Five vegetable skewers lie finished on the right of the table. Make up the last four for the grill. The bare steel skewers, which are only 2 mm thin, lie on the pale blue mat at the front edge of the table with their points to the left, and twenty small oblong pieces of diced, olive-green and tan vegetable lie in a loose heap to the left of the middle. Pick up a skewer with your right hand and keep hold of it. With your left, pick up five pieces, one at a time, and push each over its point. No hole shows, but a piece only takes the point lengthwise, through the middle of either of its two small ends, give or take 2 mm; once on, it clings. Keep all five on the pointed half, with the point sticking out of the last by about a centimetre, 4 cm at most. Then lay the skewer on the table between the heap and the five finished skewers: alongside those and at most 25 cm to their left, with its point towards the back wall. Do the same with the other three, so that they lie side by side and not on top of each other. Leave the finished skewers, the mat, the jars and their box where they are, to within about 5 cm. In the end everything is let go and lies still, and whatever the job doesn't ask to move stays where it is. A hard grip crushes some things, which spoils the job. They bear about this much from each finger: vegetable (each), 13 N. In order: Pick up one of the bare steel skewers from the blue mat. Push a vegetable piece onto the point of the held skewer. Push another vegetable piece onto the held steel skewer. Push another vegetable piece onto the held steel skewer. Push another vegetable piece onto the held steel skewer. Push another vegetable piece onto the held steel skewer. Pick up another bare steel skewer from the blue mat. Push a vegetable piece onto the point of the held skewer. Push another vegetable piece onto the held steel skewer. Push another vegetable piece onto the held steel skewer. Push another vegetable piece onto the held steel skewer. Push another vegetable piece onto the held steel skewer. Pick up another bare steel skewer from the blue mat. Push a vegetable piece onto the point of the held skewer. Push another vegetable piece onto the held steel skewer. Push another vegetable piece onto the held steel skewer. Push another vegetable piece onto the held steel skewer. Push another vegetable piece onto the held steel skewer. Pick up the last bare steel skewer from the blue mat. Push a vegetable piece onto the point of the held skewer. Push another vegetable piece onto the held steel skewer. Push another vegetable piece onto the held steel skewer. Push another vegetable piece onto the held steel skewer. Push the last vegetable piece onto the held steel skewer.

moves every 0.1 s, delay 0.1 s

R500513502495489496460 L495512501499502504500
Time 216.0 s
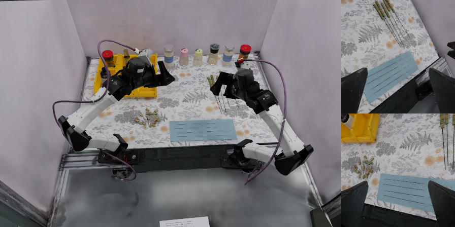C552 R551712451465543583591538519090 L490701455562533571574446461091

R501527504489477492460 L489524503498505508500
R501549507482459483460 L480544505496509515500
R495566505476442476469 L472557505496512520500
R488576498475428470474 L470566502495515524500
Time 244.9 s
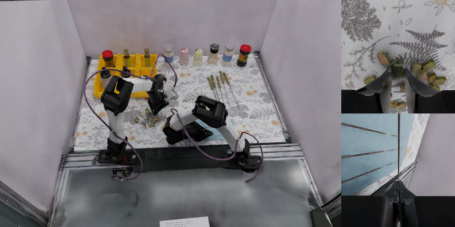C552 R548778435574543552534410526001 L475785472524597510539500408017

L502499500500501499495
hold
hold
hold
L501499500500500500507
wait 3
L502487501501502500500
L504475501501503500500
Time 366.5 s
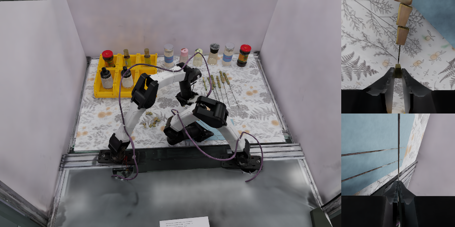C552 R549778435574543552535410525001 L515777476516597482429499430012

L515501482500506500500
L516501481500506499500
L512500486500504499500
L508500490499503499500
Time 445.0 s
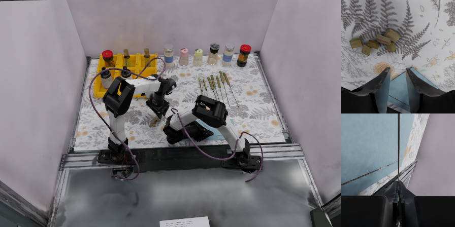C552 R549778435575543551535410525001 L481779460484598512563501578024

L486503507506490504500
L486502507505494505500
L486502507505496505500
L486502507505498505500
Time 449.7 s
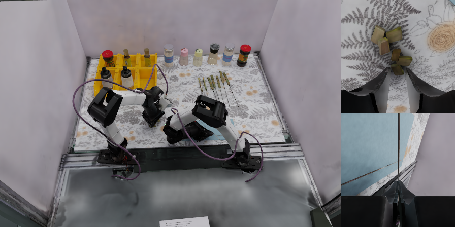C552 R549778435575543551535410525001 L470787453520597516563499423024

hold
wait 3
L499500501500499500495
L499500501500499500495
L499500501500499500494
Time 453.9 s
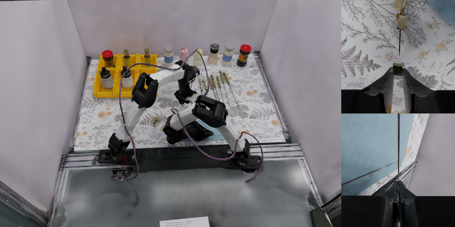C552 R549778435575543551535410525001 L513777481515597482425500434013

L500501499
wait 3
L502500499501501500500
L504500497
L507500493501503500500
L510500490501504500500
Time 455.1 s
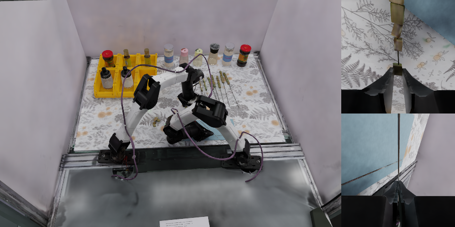C552 R549778435575543551535410525001 L517777475514597481421499439013

L509500488500504500500
L506500493
L502500498
hold
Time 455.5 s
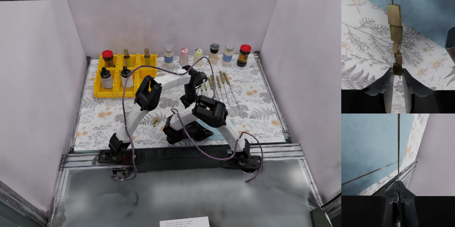C552 R549778435575543551535410525001 L520777472513597480419499442013

hold
L500500500501500499513
L500500500500500499513
L500500500500500499511
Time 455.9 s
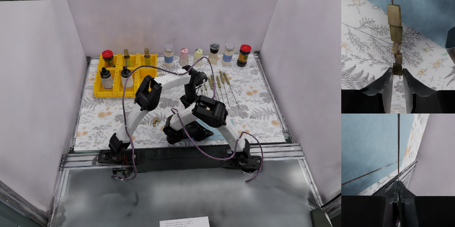C552 R549778435575543551535410525001 L520777472513597480419499442015

hold
hold
hold
hold
L497499502500499500500
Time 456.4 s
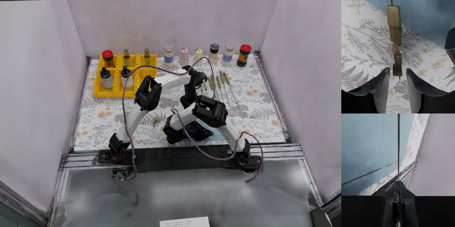C552 R549778435575543551535410525001 L520777471513597479419498442025

L496498505
L493497510501497500500
L489497516501495500500
L481486525501491500500
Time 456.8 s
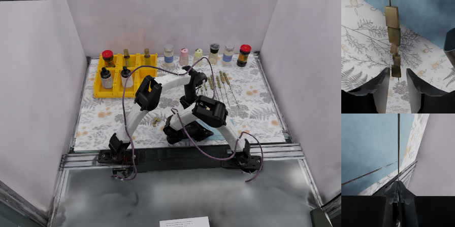C552 R549778435575543551535410525001 L520778471512597479419498442025

L474474534501488500500
L470474525501469499500
L468479512501452500500
L466492492499437501500
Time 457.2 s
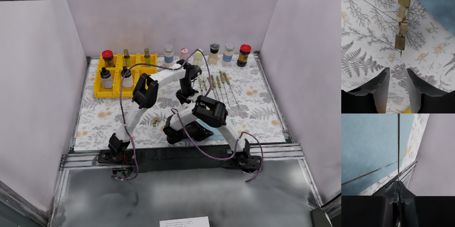C552 R549778435575543551535410525001 L515774479516597482425500434025

L472492487501428499500
R514500502 L476491493505423497500
R529500504 L477493498507420497500
R536500516495503507499 L475496501507418498500
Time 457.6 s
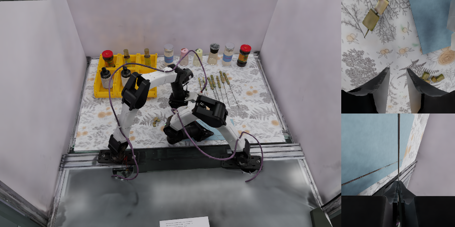C552 R549778435575543551534410525001 L503775471519597487473492404025

R534498531491508516499 L474498501507417498500
R508499548486513529499 L472498500508416498500
R488501556483515535499 L471498500508416498500
R470505558480514539499 L470497499509416499500
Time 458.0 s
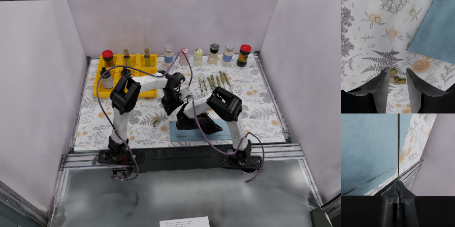C552 R561777443574556537550417527001 L492776464518598505551495414025

R460508557479514543499 L469498499509416499500
R460509554479513545499 L466500497509416500500
R460512551479513545499 L464501495509416500500
R460514549481513546499 L465501495509420501500
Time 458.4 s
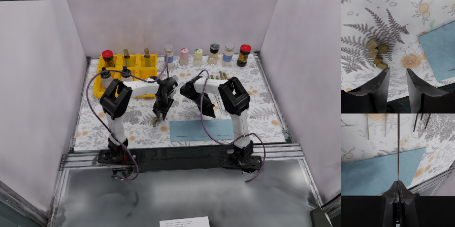C552 R553776462550585514582448523001 L482777457507598517595498470025

R458513549484513547499 L466501494508425501500
R460511551489510540499 L471506497507441502500
R462510554492506532499 L476511500506455503500
R467512549495502521499 L483509505506471504500
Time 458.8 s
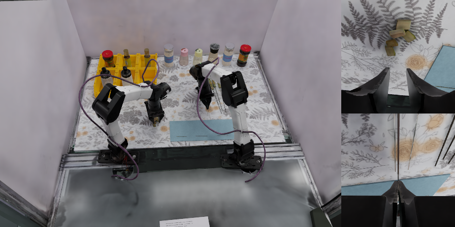C552 R545779479516599496598484511001 L475779451495598519595499531025

R474514541496499514499 L488505509506481504500
R484515523496498509499 L491500512506488503500
R491514513497498506499 L491499512506492504500
R496514506498499505499 L491499511505494504500
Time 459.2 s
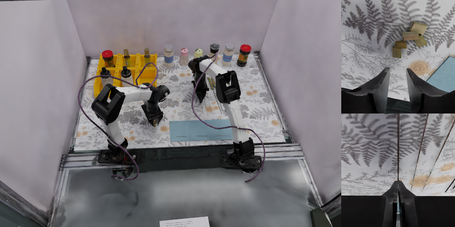C552 R538784491506600493599495511001 L474781450491598518589499546025

R496515506500499505499 L491499511505495504500
R496512507501499505499 L492499510504496503500
R496511507501500505499 L494499507503498503500
R496509507501500505521 L497500505
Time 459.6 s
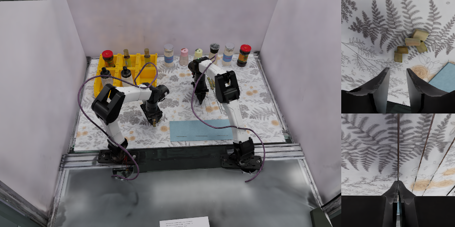C552 R538786491506600492599495511001 L472781452488597521587500550025

R496508506501500505521 L500500502
R496508506500500505518
R497508505500500505500
R497507505500499504500 L502500500
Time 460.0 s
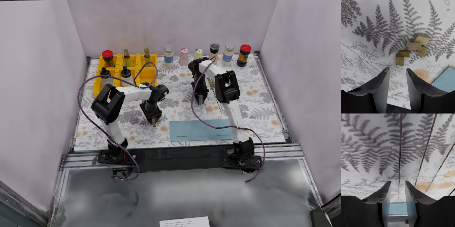C552 R538787492504600492599496511021 L471781453486597522586500550025

R498506504500499503500 L502500500
R498504502 L502500500
R499489499 L502500500
R500476498500498501500 L502500500
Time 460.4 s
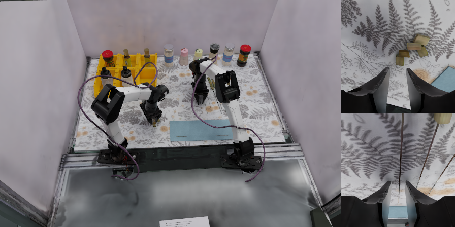C552 R538788493502600492599499511021 L471781453486597522586501550025

R504473480501485501500 L502500500
R509472463502472501500 L502500500
R515475441504456501500 L502499500
R513472437508446504500 L502499500
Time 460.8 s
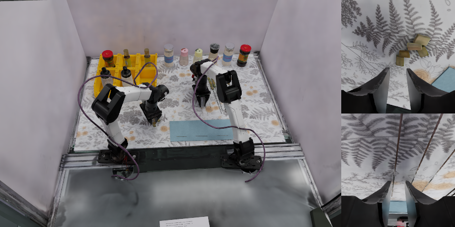C552 R540788488503599488598499519021 L471781453486597522586501550025

R509474439511439507500 L502499500
R510480442512436508500 L502499500
R514486444511436507500 L502499500
R516490442509436507500 L502499500
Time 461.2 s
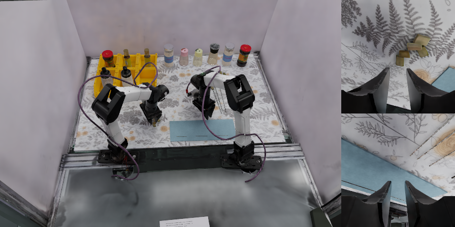C552 R547782460503600491570504571021 L471781453486597522586501550025

R516491447508440507500 L502499500
R514492449507443507500 L502499500
R509498465506456505500
R505505478505468504500
